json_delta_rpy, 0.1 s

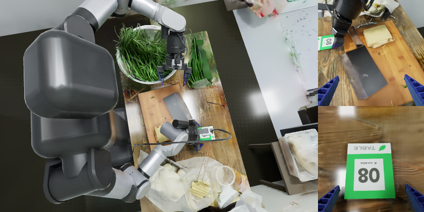R 462 -160 20, 65 -6 -76, -7 -100 2, 102. L 345 108 202, -19 -79 -58, -97 23 -1, 103. Camera 212 -190 1057, 5 23 -97, 98 -19 0

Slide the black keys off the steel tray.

{"right": {"position": {"x": -6.7, "y": 0.4, "z": 12.6}, "rotation": {"roll": 0.6, "pitch": -1.3, "yaw": 1.0}, "grip": 0.61}, "left": {"grip": 1.00}}
